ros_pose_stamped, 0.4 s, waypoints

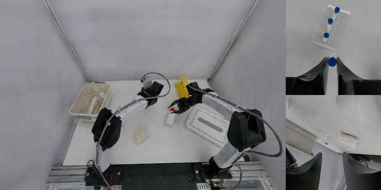R 341 -114 129, 17 55 -82, -82 -38 -42, 33. L 450 36 159, 83 12 -54, 25 -95 17, 11. Camera -76 73 802, 63 0 -77, -2 -100 -2
right_pose: {position: {x: 0.3413, y: -0.1142, z: 0.1289}, orientation: {x: -0.828, y: 0.475, z: 0.065, w: 0.293}}
right_gripper: {position: 0.0332}
left_pose: {position: {x: 0.4498, y: 0.0356, z: 0.1585}, orientation: {x: 0.864, y: 0.151, z: 0.480, w: 0.014}}
left_gripper: {position: 0.0109}

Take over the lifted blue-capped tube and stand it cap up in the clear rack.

right_pose: {position: {x: 0.3303, y: -0.1174, z: 0.1305}, orientation: {x: -0.833, y: 0.460, z: 0.077, w: 0.296}}
right_gripper: {position: 0.0338}
left_pose: {position: {x: 0.4800, y: 0.0159, z: 0.1456}, orientation: {x: 0.899, y: 0.087, z: 0.428, w: -0.029}}
left_gripper: {position: 0.0000}
